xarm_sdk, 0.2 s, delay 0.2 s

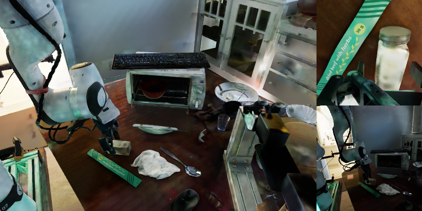R 356 125 41, 16 -10 -98, 49 87 -1, 74. Camera 256 -481 678, 34 72 -60, 91 -42 0
arm.set_servo_cartesian([356.5, 125.4, 40.7, -179.2, 10.7, 150.8])
arm.set_gripper_position(718)

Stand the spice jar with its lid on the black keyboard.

arm.set_servo_cartesian([362.4, 127.6, 17.4, -179.9, 8.9, 150.3])
arm.set_gripper_position(258)
